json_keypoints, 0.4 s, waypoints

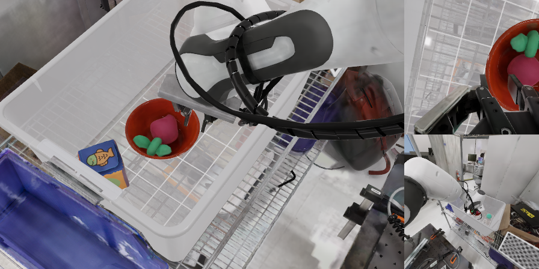R 712 -26 102, 10 15 -98, 94 32 14, 33. Camera 385 388 840, 34 -45 -83, -80 -60 0
{"arm": {"points": [700.6, -44.3, 220.2, 687.5, -34.8, 98.4, 736.8, -18.1, 105.8]}}

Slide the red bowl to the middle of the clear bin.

{"arm": {"points": [703.9, -41.2, 163.0, 690.4, -31.3, 41.3, 739.6, -14.7, 48.4]}}
